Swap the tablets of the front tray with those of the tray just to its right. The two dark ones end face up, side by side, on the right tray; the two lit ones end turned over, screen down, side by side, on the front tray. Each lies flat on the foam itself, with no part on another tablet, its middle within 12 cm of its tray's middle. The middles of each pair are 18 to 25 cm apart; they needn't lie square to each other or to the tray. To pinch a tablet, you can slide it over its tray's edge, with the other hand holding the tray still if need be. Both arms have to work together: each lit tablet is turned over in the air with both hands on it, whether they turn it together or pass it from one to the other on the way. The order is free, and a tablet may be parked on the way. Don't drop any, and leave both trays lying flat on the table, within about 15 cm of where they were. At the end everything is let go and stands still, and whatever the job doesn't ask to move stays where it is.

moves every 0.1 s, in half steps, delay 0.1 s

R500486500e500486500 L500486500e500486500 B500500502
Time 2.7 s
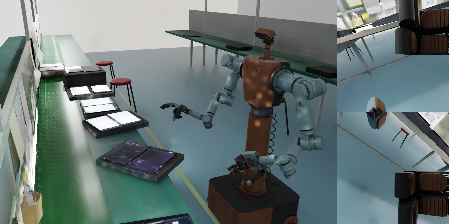C520 R504718823444571458554493416145e598686846 L597736636432542441438510578147e681691649 E500534

R499470496e501472498 L498468499e500472500
R499462496e501464498 L498462499e500464500
R501462498e500464500 L498464499e500464500
R499462497e500464500 L498462499e500464500
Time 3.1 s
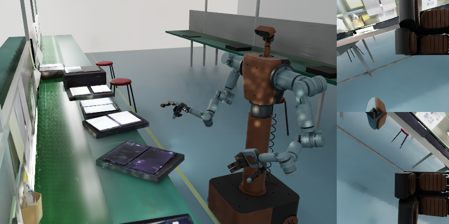C520 R504712823444571458554493416145e598681846 L597730636432542441438510578147e681686649 E500534

R499464497e499464497 L498462499e500464500
R501464496e498464499 L498462499e500464500
R501462496e500464500 L498462499e500464500
R499462497e501466498 L498462499e500464500
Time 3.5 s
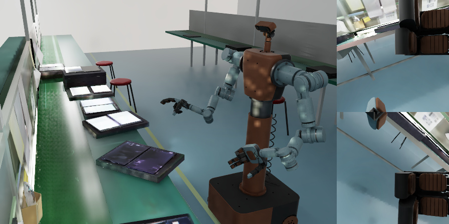C520 R504706823444571458554493416145e598674846 L597723636432542441438510578147e681679649 E500534

R499462497e501466498 L498462499e500464500
R499464497e500464500 L497464501e500464500
R499464497e498464499 L498464499e500466500
R501476498e500478500 L498476499e500478500
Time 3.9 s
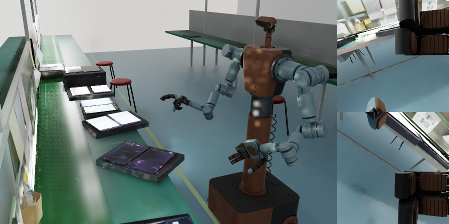C520 R504699823444571458554493416145e598668846 L598716636432542441438510578147e681673649 E500534

R501490496e501492498 L498490499e501492498
R499498496e501498498 Le500498500
Re501498498 Le500498500
Re501500498 Le500498500
hold
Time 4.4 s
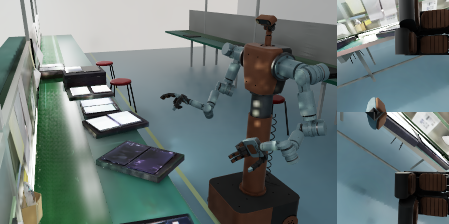C520 R504697823444571458554493416145e598666846 L598715636432542441438510578147e681671649 E500534

hold
hold
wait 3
R510502497496500499460 L501500509498504499460
R517504494494498498460 L504498518497508497460
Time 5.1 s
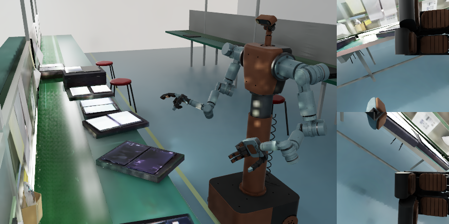C520 R504698822444571457554492416109e600667846 L597715637431542441439511579111e681671649 E500534

R555516478479496494460 L511498557490524492460
R590528465465496491460 L517498594483540487460
R611536460458494487471 L520500618482550485468
R620538457454494485485 L522500630481554482482
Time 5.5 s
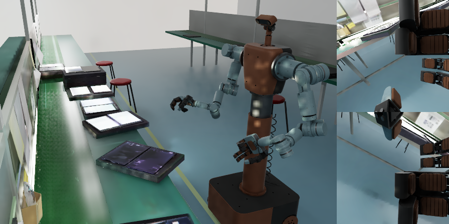C520 R520703815450562440556471423048e610668849 L602716654422544456463524590048e680671651 E500534

R623538461454494485500 L522498636478554483500
R623536462454496485500 L521498638478554485500
R625518474451504484500 L528492615469554493500
R628504483450512479500 L531482588460554500500
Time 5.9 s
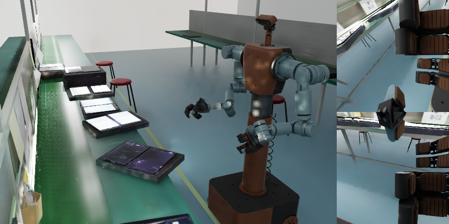C520 R546709807456541420552439440041e628668853 L608716682414547481504544590041e674670655 E500534

R629494492449516477500 L540478564453554506500
R629488499447520476500 L546474549448556513500
R622482509447526476500 L546470536447552521500
R620478515448530474500 L542464531448552525500e484490496
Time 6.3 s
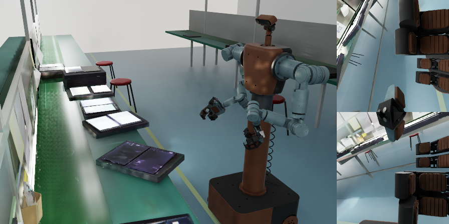C520 R573705807447514417532412464041e649661857 L618711693407536501530576558041e670668658 E500534

R614470532451540471500 L529450513450548537500e482488479
R607462546454548470500 L515438493455544547500
R598462547456548469500 L516444487461540547500
R591466549460544470500 L514450484464538546500
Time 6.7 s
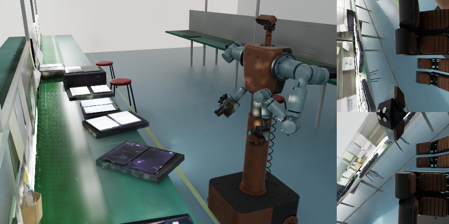C520 R596698815423500436505400493041e667649861 L622699693404510524515597519041e668666654 E500534

R558478532475528482500 L510470489476524530500
R529492515491510490500 L506486496491510514500e480490486
R511498506497504497500 L501494498496504505500e482492491
hold
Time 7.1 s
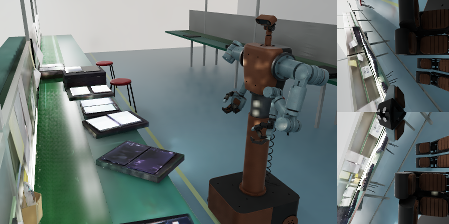C520 R604695820415500448496400506041e674640864 L624695691406500534502600506041e666665651 E500534

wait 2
B505499502
B510497503
B514496504
B517495504
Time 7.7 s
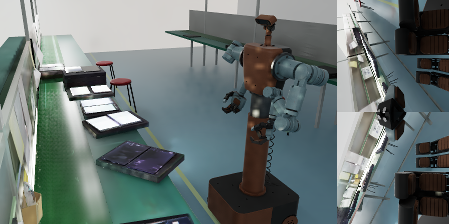C520 R603695819415500448496400506041e672639864 L623695690406500534502600506041e664665650 E500534

B518494504
B518494505
B518493505
B518493505
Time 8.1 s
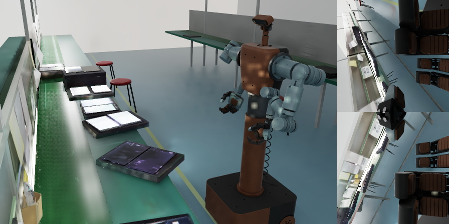C520 R597695818415500447496400506041e667639864 L618695690406500534502600506041e660665650 E500534

B518493505
B518493505
B518494505
B518494505
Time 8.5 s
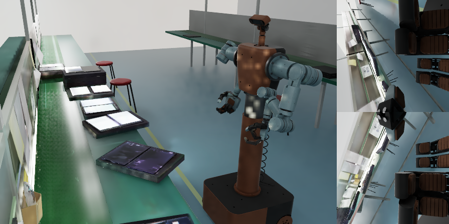C520 R592695818416500446496400506041e661639864 L614695689405500533502600506041e656665649 E500534

B518494505
B518493505
B518493505
B518493505
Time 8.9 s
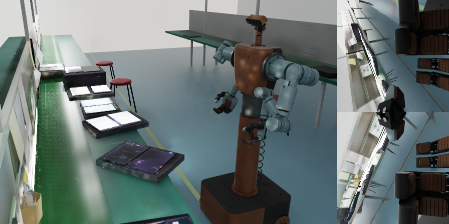C520 R586695817416500445496400506041e655639863 L609695688405500532502600506041e652665649 E500534

B518494505
B518494506
B518494506
B518493505
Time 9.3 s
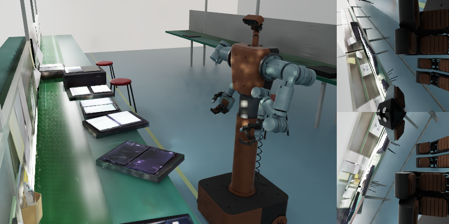C520 R580695816417500445496400506041e648639863 L605695687405500531502600506041e648665649 E500534

B518493505
B518493505
B519493505
B519494505
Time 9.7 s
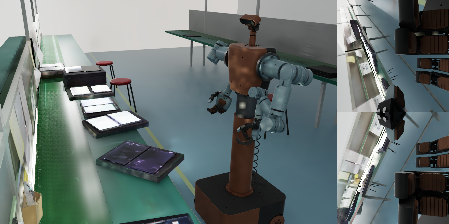C520 R575695815417500444496400506041e642639863 L601695687405500530502600506041e644665648 E500534

B519494505
B518494505
B518493505
B518493505
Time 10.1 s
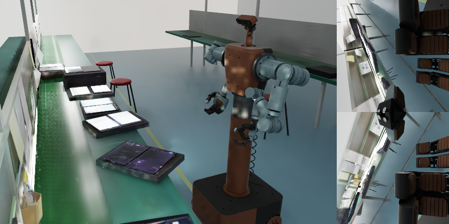C520 R569695813418500443496400506041e636639862 L596695686404500529502600506041e640665648 E500534

B518493505
B518493505
B518494505
B518494505
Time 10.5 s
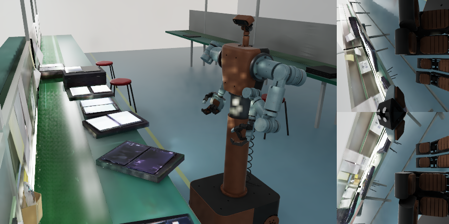C520 R563695812418500442496400506041e630639862 L592695685404500528502600506041e636665647 E500534

B518494505
B518493505
B518493505
B518493505
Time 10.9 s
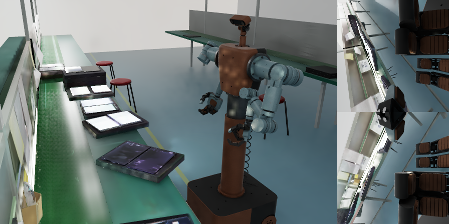C520 R558695811419500441496400505041e624639861 L587695684404500527502600507041e632665647 E500534

B518493505
B518494505
B518494505
B518494505
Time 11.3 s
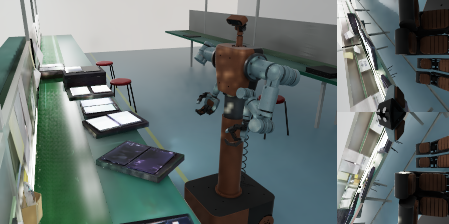C520 R552695810420500441495400505041e618639861 L583695683403500526501600507041e628665646 E500534

B518493506
B518493505
B518493505
B518493505
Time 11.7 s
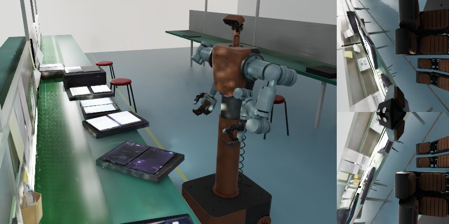C520 R547695808420500440495400505041e612639860 L579695682403500525501600507041e624665646 E500534

B518494505
B518494505
B518494505
B518493505
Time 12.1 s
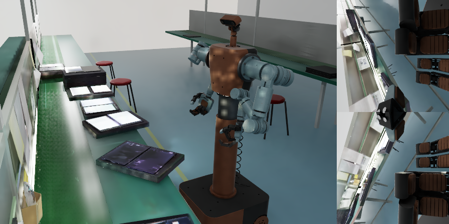C520 R541695807421500439495400505041e606639859 L574695681403500524501600507041e620665645 E500534

B518493505
B518493505
B518493505
B518494506
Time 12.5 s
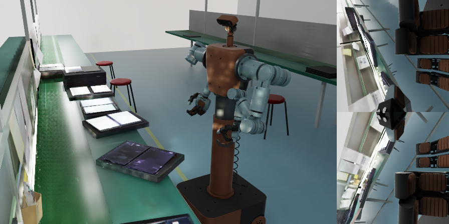C520 R536695806421500438495400505041e600639858 L570695680403500523501600507041e616665644 E500534

B518494506
B518494505
B518493505
B518493505
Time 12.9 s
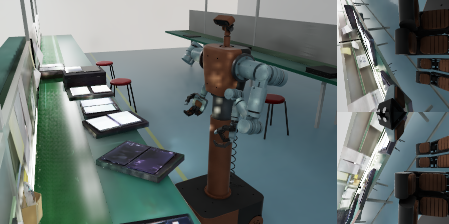C520 R530695804422500437495400505041e594639857 L566695679403500522501600507041e612665644 E500534

B518493505
B518493505
B518493505
B518493505
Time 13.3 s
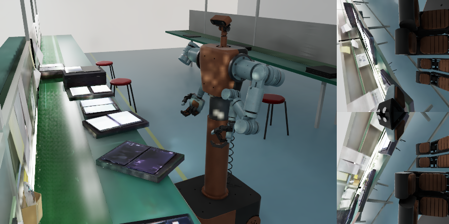C520 R524695803423500437495400505041e588639856 L561695677402500521501600507041e608665643 E500534

B518494505
B518494505
B518494505
B518493505
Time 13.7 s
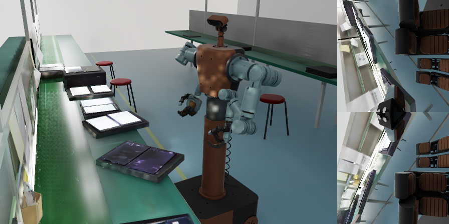C520 R519695801423500436495400505041e582639855 L557695676402500520501600507041e604665642 E500534

B518493505
B518493505
B518493505
B518494505
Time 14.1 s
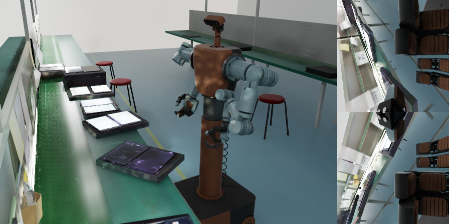C520 R513695799424500435495400505041e576639854 L553695675402500520501600507041e600665641 E500534

B518494505
B518494505
B518493505
B518493505
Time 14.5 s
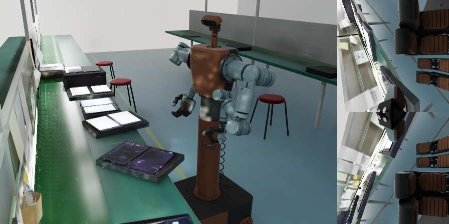C520 R508695797424500435495400505041e570639853 L549695674402500519501600507041e596665640 E500534

B518493505
B518493505
B517493505
B517493505
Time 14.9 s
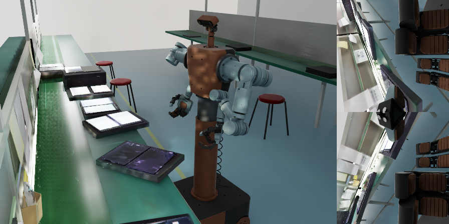C520 R502695796425500434495400505041e564639852 L544695672402500518501600507041e592665640 E500534

B517494505
B518494505
B518494505
B518493506
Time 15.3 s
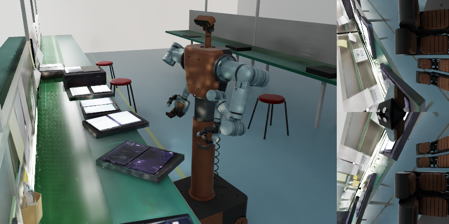C520 R497695794426500433495400505041e558639851 L540695671401500517501600507041e589665639 E500534

B518493505
B518493505
B518493505
B518493505
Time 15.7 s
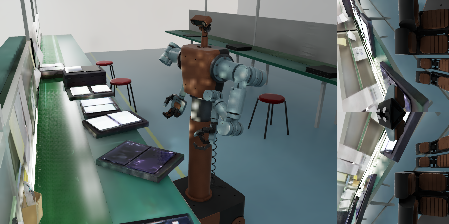C520 R492695792426500432495400505041e552639850 L536695670401500516501600507041e585665638 E500534

B518493505
B518494505
B518494506
B518494505
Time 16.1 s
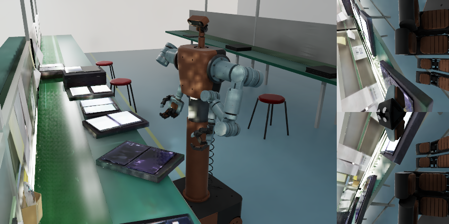C520 R486695790427500432495400505041e546639848 L532695668401500515501600507041e581665637 E500534

B518493505
B518493505
B518493505
B518493505
